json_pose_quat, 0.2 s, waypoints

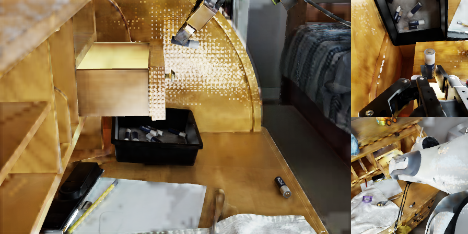R 636 -190 252, 61 0 -79, -15 98 -12, 13. Camera 440 544 396, 26 -89 -37, -96 -28 0
{"arm": {"position": [0.636, -0.190, 0.252], "rotation": [0.321, -0.091, 0.942, -0.033], "gripper": 0.013}}

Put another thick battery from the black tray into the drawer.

{"arm": {"position": [0.697, -0.152, 0.292], "rotation": [0.335, -0.086, 0.938, -0.036], "gripper": 0.000}}
